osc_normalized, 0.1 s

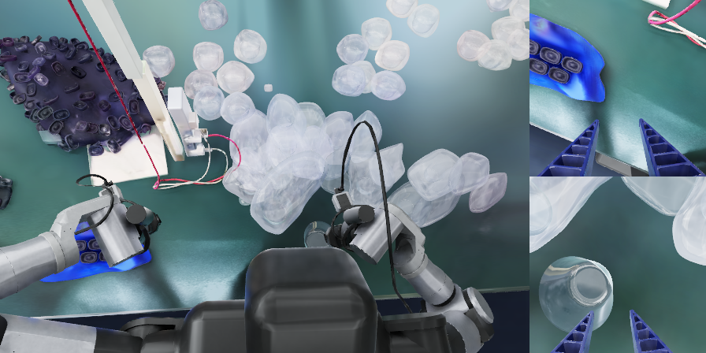R 273 -184 98, 23 14 -96, 26 -96 -8, 39. L 280 327 203, 23 12 -97, 47 -88 0, 45. Camera 64 27 1197, 33 -1 -94, -4 -100 0

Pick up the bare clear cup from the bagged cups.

[0.023, 0.011, -0.083, -0.005, -0.001, 0.000, 0.26, 0.000, 0.000, 0.000, 0.000, 0.000, 0.000, 0.15]
